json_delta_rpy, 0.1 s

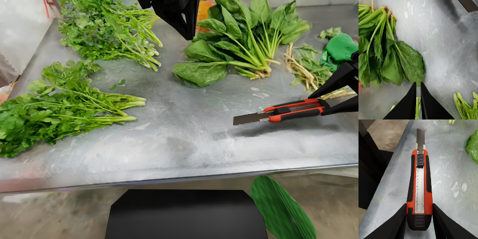R 408 -255 60, -20 77 -61, 97 25 -1, 36. L 513 8 140, -3 -37 -93, -91 39 -12, 6. Base. Camera 220 24 318, 50 1 -86, 1 -100 0

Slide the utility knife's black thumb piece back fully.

{"right": {"position": {"x": 0.4, "y": 5.3, "z": 0.6}, "rotation": {"roll": -1.3, "pitch": 0.1, "yaw": -0.6}, "grip": 0.31}, "left": {"position": {"x": -12.6, "y": -0.5, "z": -3.8}, "rotation": {"roll": 0.4, "pitch": 0.4, "yaw": 0.0}, "grip": 0.08}}
